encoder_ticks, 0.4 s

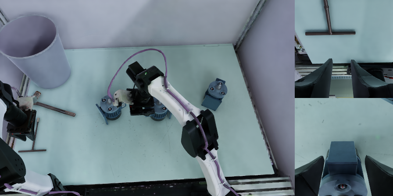R joints 38 133 125 -75 -13 -64, 360 -9 91, -4 24 -97, 97 24 2, 67. L joints 30 93 70 -70 -1 25, 202 443 105, -2 -2 -100, 9 -100 1, 30. Camera -41 -21 926, 47 0 -88, 4 -100 2
2483,3564,3467,1196,1904,1319,67,2391,3101,2849,1255,2039,2337,30

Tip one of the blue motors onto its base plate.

2480,3586,3481,1180,1906,1322,68,2365,3087,2897,1195,2035,2302,30
